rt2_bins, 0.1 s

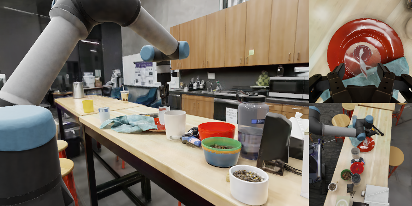R 723 181 140, 0 0 -100, -92 -39 0, 62. Camera -105 -403 291, 77 61 -15, 62 -79 -5

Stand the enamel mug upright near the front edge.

0 128 128 128 128 128 128 0
